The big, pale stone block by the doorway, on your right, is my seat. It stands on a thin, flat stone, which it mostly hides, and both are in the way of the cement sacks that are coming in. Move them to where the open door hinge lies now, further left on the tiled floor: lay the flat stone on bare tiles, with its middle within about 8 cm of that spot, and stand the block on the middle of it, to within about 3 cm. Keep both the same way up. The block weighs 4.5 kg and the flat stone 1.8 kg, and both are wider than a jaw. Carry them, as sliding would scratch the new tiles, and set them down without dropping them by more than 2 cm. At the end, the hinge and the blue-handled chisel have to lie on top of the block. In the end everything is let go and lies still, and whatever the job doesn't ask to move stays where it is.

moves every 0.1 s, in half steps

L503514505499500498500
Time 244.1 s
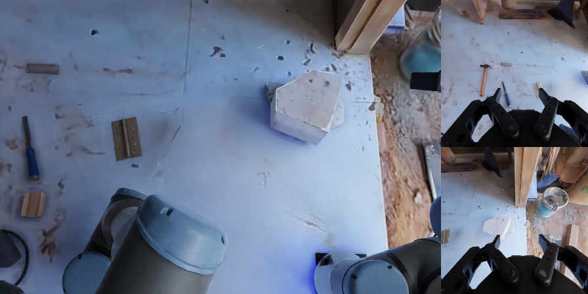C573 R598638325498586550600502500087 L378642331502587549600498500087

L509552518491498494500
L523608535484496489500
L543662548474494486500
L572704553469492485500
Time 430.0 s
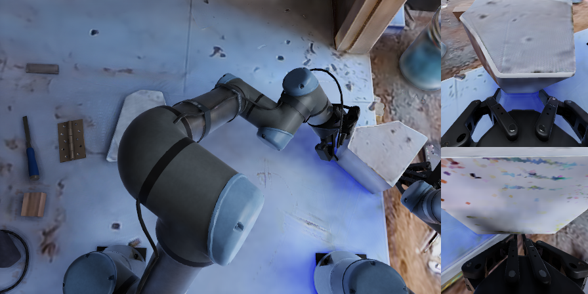C573 R625746307444567549565499576012 L590740323555579472456500410087

R499496503 L503498498
R499496503 L503496498
R499496503 L503496498
R498496504 L503496498
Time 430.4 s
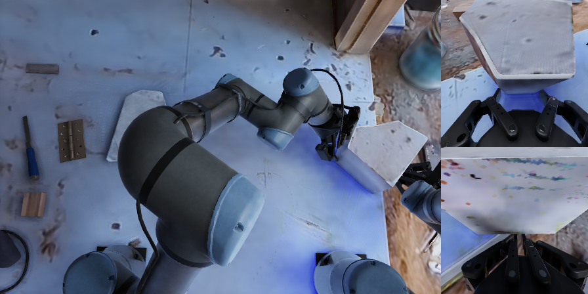C573 R625746307444567549565500576012 L590740323555579472456500410087

R499496503 L503496498
R499496503 L503496498
R499496503 L503498498
R499496503 L503498498
R499496503 L503496498
R499496503 L503496498
R499496503 L503496498
R499496503 L503498498
R499496503 L503498498
R498496504 L503496498
R499494506504500502500 L503496498
R499494506 L505494497501502497500
R499494506 L505494497
R499494506 L505494497
R497492507 L507492496
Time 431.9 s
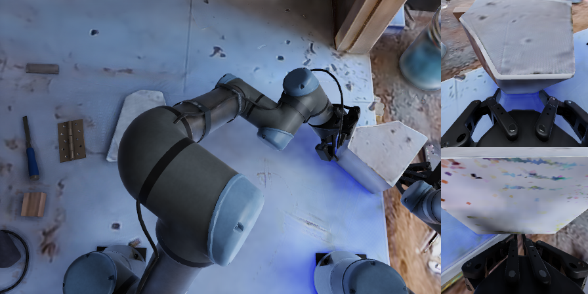C573 R625746307444567549565499576012 L590740323555579472455500411087

R497492507 L507492496
R497492507 L507492496
R497492507 L507492496
R497492507 L508490495
R497490507 L508490495
R497488507 L508488495
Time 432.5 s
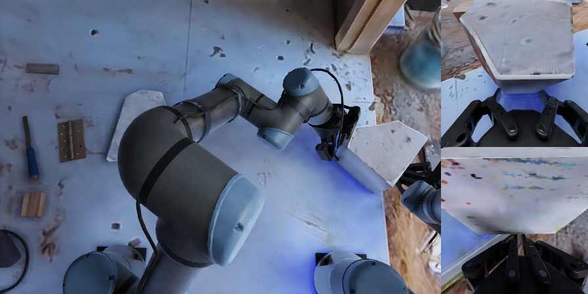C573 R625746307444567549566500575012 L590740323555579472455500410087

R497486507 L508486495
R497486507 L508484495
R497486507 L508484495
R497488507 L508484495
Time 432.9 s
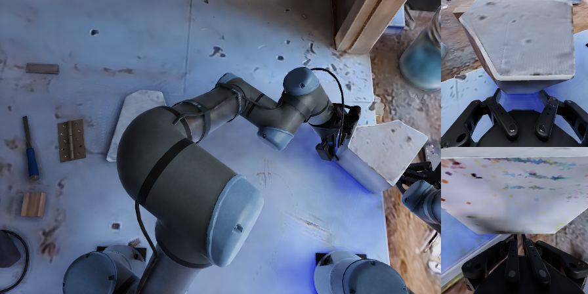C573 R625745307444567549566500575012 L590739323555579472456500410088

R497490507 L508486495
R497490507 L508488495
R497490507 L507490496
R497490507 L507490496
R497492507 L507490496
R497492507 L507490496
R497492507 L507490496
R497492507 L507490496
R497492507 L507490496
R497492507 L507490496
R497492507 L509490496500500496500
R497490507 L509488496
R497490507 L509488496
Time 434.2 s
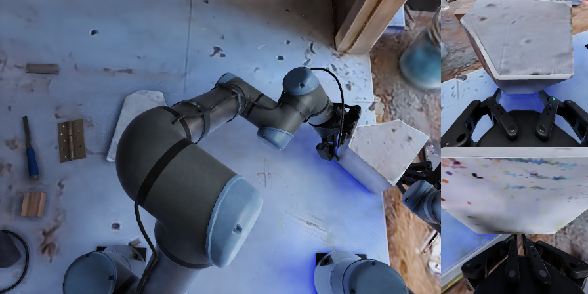C573 R625745307444567549566500575012 L591739323556578472456500410088

R496488505 L509490496498500494500
R494486506 L509488496497498492500
R494482506 L509488496497498492500
R494482506 L508490495496498493500
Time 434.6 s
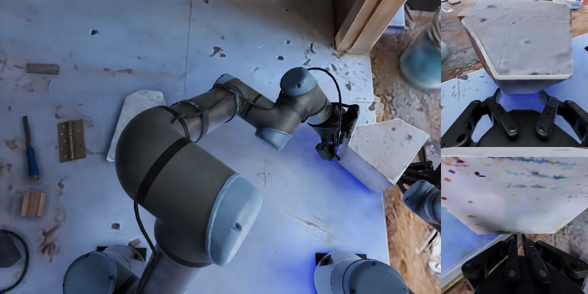C573 R625744307444567549566499575012 L591738323558577472457499410088

R496482505 L508488495496500493500
R496486505 L508490495496500493500
R496486505 L509490496498502494500
R496486505 L509490496498502494500
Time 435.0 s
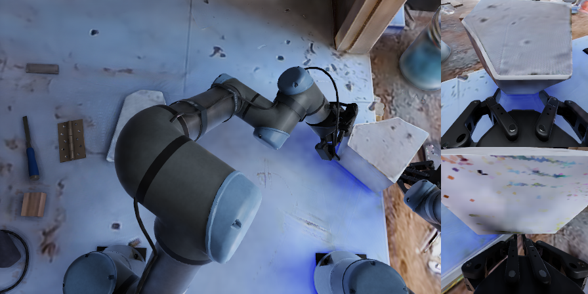C573 R625743307444567549566500575012 L591738323560575471458498409088

R496484505 L509490496497502492500
R497486507 L508490495498500494500
R497486507 L508490495497500495500
R497486507 L507490496
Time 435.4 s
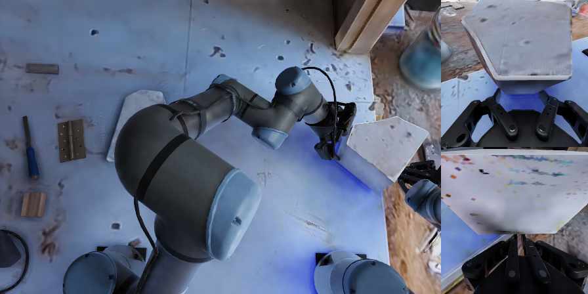C573 R625741307444567549566500575011 L591738323561573470458498409088

R497484507 L509488496498502494500
R500500500500500500500 L500500500500500500500
R500500500500500500500 L500500500
R502498503 L492510503
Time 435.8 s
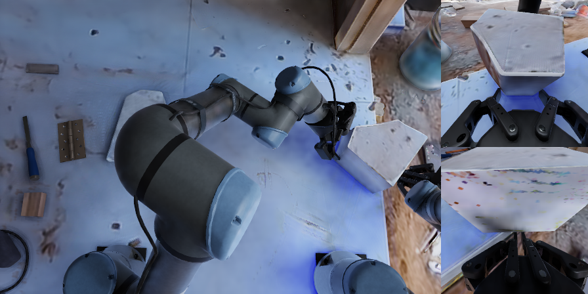C573 R625745305444568547566501575012 L591737323561573470458498409087

R500492507 L497516499
R500490507 L497514499
R500496504 L499510498
R499498503 L499504498
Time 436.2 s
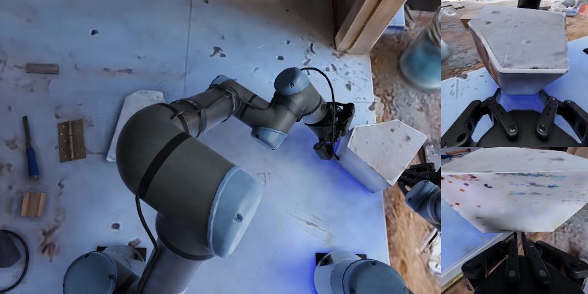C573 R625744305444568548566500575012 L590739323561573470458498409087

L499504498
R503498505
R508500505 L497502499
R509502506 L496502500
R507504503501500502500 L496502500
R504504502
